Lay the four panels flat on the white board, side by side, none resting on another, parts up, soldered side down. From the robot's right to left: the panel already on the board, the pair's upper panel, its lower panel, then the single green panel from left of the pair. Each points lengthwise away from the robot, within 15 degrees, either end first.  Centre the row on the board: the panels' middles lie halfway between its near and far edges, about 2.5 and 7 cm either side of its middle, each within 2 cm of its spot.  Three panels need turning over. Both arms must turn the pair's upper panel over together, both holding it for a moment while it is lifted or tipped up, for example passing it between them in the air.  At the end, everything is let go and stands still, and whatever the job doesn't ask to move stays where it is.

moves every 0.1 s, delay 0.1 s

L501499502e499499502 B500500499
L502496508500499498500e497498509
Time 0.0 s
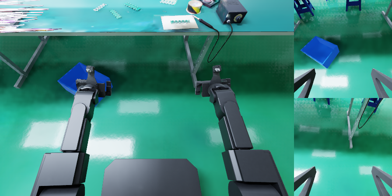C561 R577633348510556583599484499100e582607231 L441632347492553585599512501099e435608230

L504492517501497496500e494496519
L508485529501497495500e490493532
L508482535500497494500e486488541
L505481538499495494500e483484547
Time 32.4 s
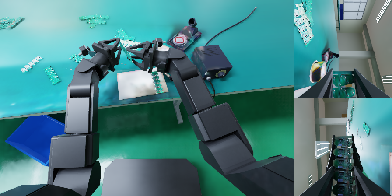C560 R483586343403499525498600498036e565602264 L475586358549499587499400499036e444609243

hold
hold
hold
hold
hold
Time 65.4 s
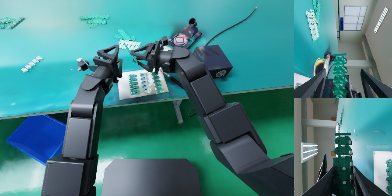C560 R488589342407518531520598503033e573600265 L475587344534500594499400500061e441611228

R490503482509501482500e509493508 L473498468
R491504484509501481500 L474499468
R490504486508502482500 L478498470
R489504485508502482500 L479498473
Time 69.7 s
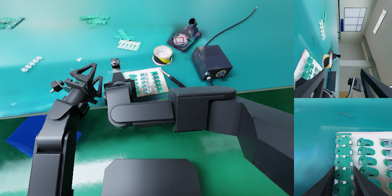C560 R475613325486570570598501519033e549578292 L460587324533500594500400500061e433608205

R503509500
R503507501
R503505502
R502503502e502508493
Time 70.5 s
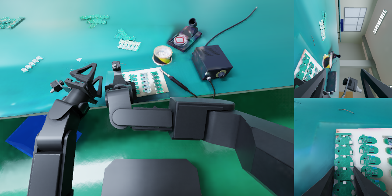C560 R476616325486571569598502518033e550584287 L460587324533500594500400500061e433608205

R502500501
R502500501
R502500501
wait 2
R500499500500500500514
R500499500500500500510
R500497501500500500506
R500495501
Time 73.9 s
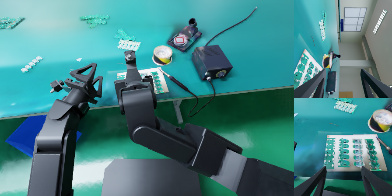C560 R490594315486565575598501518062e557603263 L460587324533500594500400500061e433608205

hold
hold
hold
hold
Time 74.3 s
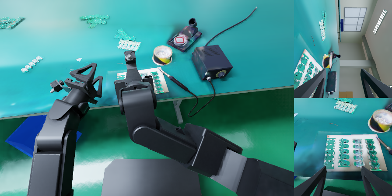C560 R490594315486565575598501518062e557603263 L460587324533500594500400500061e433608205

hold
hold
hold
hold
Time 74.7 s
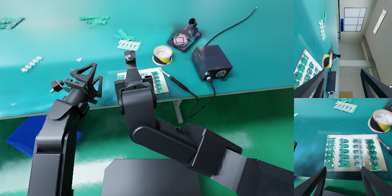C560 R490594315486565575598501518062e557603263 L460587324533500594500400500061e433608205

done
